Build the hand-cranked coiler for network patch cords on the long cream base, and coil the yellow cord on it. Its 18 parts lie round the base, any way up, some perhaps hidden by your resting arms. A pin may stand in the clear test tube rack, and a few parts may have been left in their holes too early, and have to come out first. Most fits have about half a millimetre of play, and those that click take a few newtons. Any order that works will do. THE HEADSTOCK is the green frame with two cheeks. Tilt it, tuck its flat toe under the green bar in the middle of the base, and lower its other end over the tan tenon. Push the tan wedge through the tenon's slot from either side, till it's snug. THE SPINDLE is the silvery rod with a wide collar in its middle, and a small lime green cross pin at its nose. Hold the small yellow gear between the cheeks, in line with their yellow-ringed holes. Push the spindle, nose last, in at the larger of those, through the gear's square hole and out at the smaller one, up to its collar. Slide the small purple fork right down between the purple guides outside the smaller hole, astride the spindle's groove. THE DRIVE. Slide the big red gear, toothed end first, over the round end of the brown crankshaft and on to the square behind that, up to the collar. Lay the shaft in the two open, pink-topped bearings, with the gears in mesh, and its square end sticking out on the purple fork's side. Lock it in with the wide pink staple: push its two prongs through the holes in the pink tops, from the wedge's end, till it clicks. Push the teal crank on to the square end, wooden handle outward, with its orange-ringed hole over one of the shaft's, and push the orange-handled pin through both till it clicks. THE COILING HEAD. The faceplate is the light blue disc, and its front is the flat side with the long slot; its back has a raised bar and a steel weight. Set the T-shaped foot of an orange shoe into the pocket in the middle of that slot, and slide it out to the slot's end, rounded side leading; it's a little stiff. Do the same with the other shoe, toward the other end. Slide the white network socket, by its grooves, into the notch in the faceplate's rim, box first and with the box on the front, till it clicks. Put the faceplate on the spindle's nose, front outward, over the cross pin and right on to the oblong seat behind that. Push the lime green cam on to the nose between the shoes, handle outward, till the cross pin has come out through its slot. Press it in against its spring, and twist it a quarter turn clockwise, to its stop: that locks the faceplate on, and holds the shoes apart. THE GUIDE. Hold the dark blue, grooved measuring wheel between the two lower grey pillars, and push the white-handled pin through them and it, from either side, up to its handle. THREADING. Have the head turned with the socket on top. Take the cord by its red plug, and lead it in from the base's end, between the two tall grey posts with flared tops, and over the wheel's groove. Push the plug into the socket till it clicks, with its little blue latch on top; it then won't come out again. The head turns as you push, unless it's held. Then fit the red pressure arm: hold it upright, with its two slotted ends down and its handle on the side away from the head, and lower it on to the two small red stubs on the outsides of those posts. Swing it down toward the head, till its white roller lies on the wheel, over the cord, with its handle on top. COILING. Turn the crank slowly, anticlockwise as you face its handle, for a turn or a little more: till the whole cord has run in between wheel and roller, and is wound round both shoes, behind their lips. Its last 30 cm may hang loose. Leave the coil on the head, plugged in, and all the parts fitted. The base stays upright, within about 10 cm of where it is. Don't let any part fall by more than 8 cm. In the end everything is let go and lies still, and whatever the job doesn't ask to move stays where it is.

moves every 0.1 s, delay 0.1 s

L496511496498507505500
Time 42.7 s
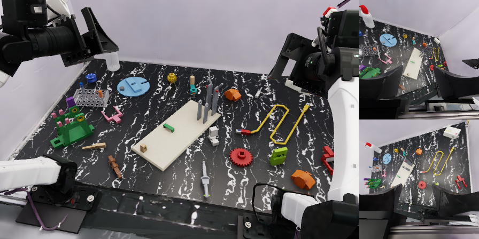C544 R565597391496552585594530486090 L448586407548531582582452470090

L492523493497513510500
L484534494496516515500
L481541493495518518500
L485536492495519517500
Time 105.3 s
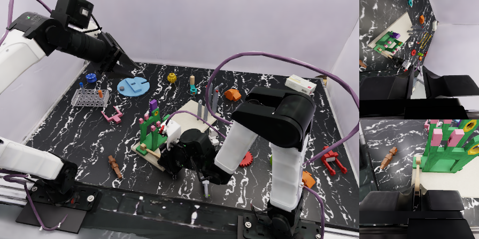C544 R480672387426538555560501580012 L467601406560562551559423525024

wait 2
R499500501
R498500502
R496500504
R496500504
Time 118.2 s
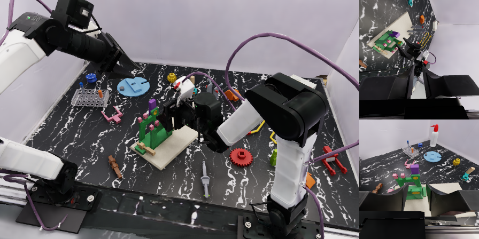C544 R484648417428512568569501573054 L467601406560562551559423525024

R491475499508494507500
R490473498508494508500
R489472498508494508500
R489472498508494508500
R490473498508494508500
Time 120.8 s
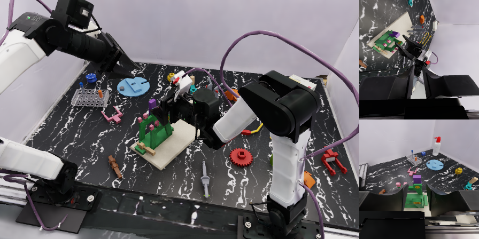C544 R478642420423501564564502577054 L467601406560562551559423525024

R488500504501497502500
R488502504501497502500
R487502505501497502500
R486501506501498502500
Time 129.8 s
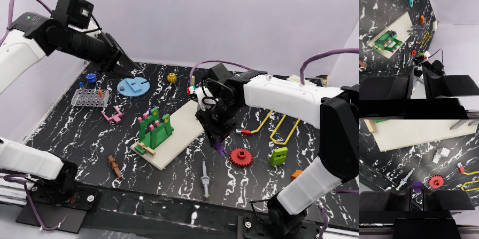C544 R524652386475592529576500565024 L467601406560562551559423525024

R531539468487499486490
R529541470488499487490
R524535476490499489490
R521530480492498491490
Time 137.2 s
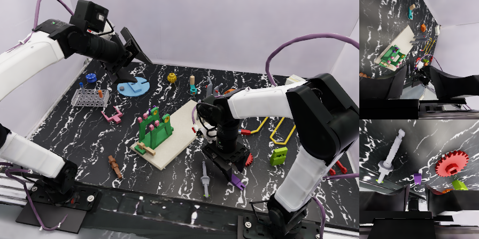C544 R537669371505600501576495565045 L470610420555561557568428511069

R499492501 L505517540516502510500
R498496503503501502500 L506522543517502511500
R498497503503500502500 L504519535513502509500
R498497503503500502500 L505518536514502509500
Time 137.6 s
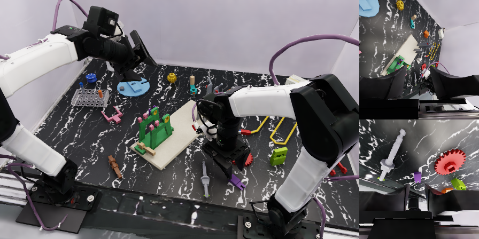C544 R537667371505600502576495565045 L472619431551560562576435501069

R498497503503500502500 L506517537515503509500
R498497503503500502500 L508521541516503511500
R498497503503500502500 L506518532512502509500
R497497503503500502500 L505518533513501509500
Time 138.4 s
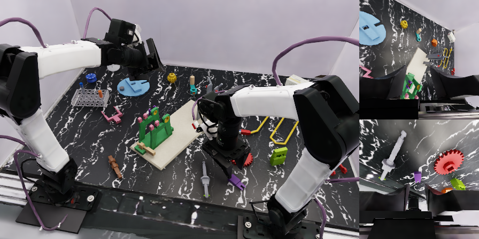C544 R537666371504600503576495565045 L476632448545556569585449486069

L505516534514502509500
L507520540515502511500
L505516532512501509500
L503514533513501509500
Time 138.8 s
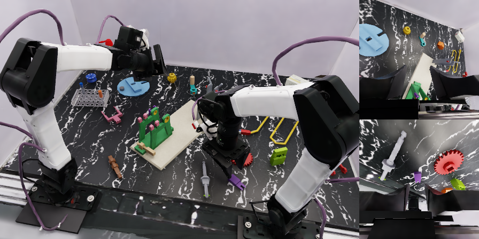C544 R537666371504600504576495565045 L478640457542555572589459480069

L504507537515501508500
L505509544517502509500
L504507537514501507500
L504505539515501508500
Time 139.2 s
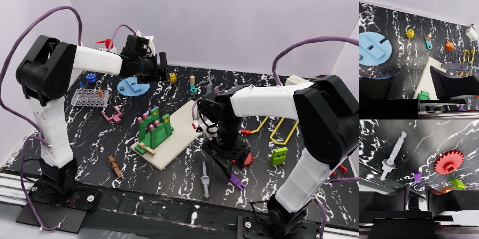C544 R537666371504600503576495565045 L479651465539554575592470474069

L505501542517501508500
L508503548519502509500
L506501539515501507500
L505504537514501507500
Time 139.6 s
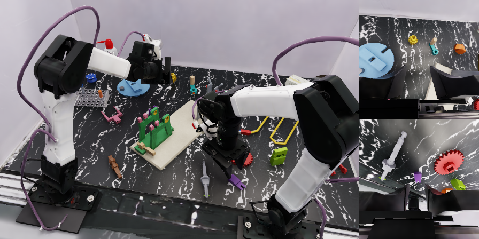C544 R537666371504600503576495565045 L481658475537550578593481468069

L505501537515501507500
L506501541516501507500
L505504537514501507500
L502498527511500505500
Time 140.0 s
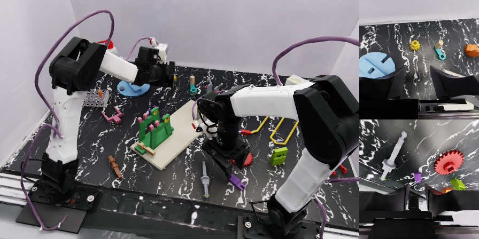C544 R537666371504600504576495565045 L483665482535547581593491464069

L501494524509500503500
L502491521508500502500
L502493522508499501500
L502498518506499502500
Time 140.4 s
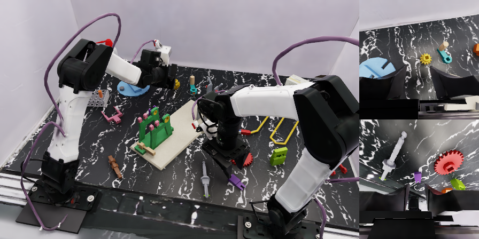C544 R537666371504600504576495565045 L483666487535545582593496463069

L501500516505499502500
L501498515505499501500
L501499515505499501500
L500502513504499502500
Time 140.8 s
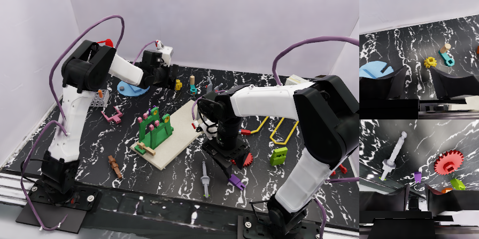C544 R537666371504600504576495565045 L484668488535544583592498462069

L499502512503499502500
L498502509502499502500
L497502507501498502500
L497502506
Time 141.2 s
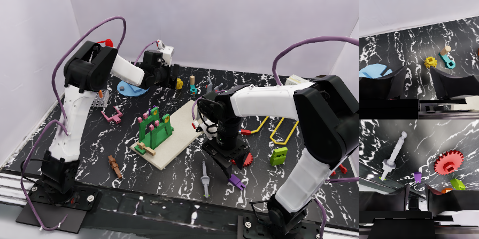C544 R537666371504600504576495565045 L485668490535542583592499461069

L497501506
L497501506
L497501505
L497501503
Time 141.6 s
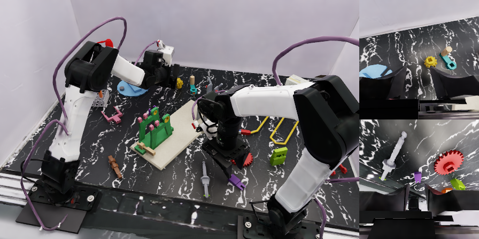C544 R537666371504600504576495565045 L485668491534542584593500462069

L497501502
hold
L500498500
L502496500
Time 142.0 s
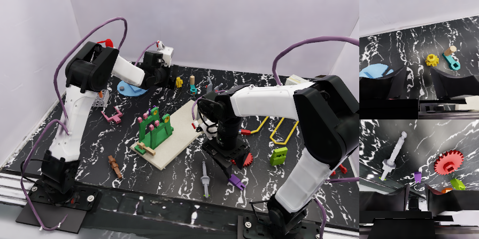C544 R537666371504600504576495565045 L483670492532543584593501464069

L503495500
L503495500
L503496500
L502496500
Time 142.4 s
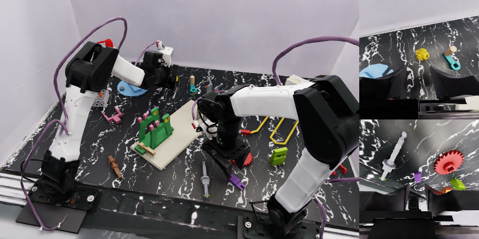C544 R537666371504600504576495565045 L483669492532543584593501464069

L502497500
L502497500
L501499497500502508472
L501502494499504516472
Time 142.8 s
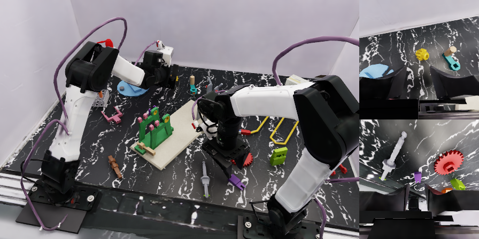C544 R537666371504600504576495565045 L483669492532543584593501463062

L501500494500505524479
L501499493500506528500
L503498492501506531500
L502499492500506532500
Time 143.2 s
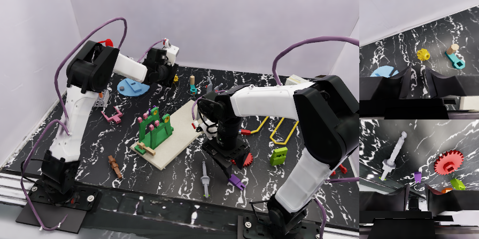C544 R537666371504600504576495565045 L484667492527548584589521459042

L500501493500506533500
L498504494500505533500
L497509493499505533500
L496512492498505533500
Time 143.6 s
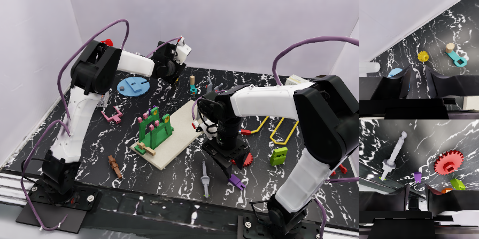C544 R537666371504600504576495565045 L486662492519551584577545456042

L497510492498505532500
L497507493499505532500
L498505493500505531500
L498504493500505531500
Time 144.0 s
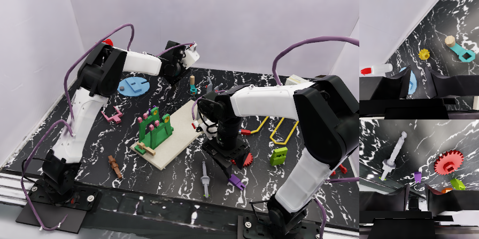C544 R537666371504600504576495565045 L487661492511554584562562452042

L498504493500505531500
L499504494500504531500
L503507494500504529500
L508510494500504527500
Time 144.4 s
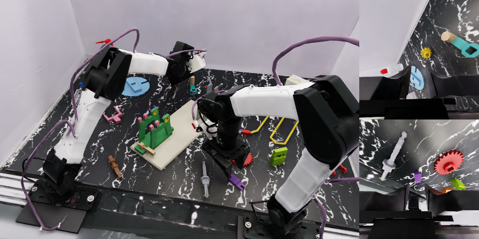C544 R537666371504600504576495565045 L488659492501553585539578451042

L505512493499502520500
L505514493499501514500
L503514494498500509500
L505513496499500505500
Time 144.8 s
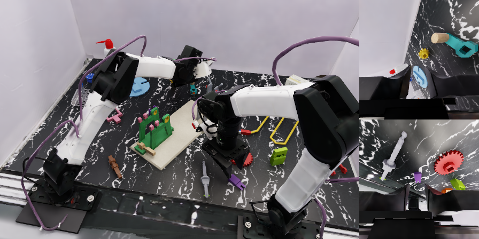C544 R537666371504600504576495565045 L491661490496553585526583450042

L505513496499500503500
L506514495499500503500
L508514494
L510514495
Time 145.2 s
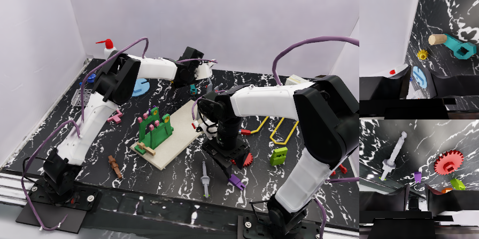C544 R537666371504600504576495565045 L492662491496553585526583450042

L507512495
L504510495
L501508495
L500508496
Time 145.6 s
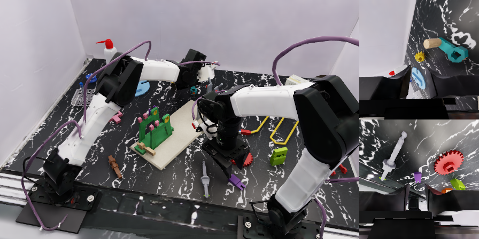C544 R537666371504600504576495565045 L494664490497553585525583450042

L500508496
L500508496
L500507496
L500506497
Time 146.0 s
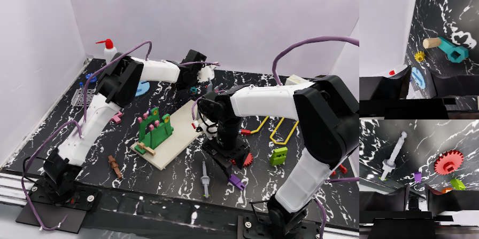C544 R537666371504600504576495565045 L494665490495553585524583450042

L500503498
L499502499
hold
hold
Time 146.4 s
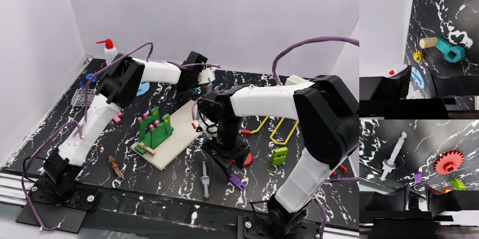C544 R537666371504600504576495565045 L494666489495553585524583450042

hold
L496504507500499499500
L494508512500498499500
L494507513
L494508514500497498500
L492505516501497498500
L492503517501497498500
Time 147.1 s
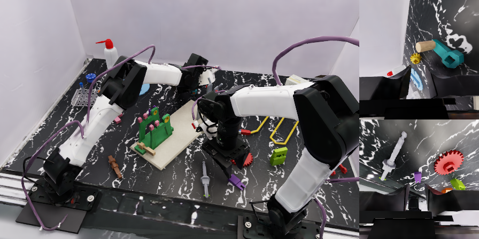C544 R537666371504600504576495565045 L495669491494553585525583450042

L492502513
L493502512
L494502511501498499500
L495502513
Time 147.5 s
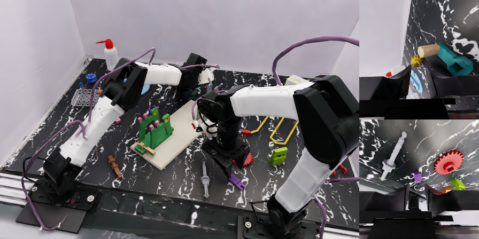C544 R537666371504600504576495565045 L494670495493552585526583451042

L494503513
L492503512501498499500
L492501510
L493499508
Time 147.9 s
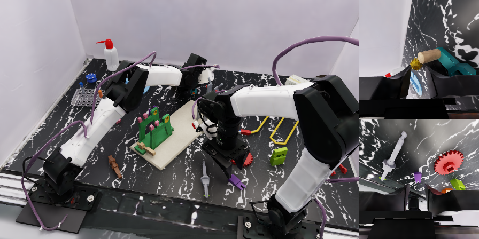C544 R537666371504600504576495565045 L494672496493552585527583452042

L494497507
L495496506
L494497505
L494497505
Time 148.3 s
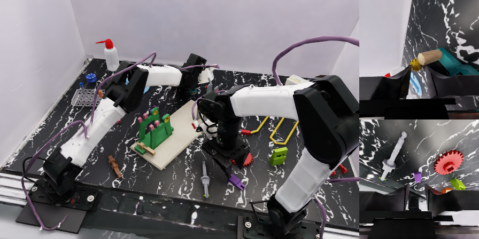C544 R537666371504600504576495565045 L494672497492552585528583452042

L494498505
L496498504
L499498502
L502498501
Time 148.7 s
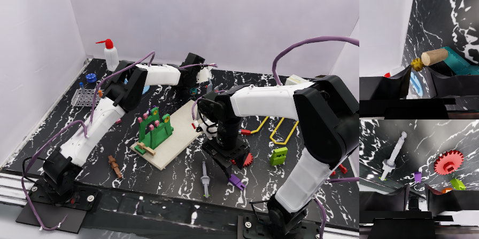C544 R537666371504600504576495565045 L492672498491552585528583452042

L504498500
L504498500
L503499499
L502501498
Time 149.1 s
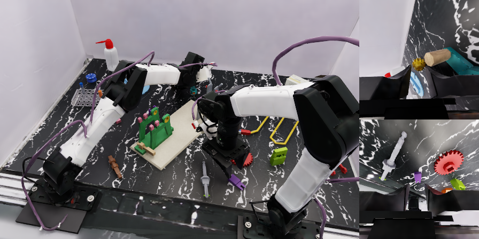C544 R537666371504600504576495565045 L492671499491551585529583453042

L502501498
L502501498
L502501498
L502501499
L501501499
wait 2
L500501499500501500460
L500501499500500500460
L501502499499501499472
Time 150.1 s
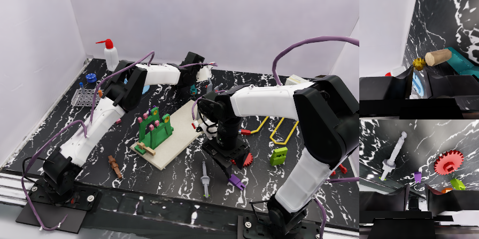C544 R537666371504600504576495565045 L492670499491550586529584454023

L500503498498500500478
L500503498498500500478
L499503498499500500478
L499502498
L499503498
L499503498
L499503498
L499502498
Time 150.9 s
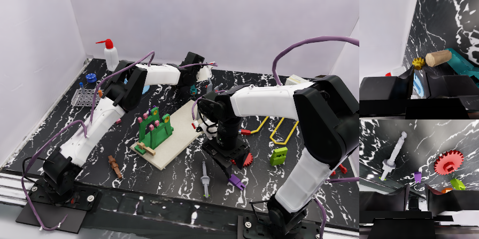C544 R537666371504600504576495565045 L492670499492550586529584454023

L499503498
L499502498
L499502498
L500502498
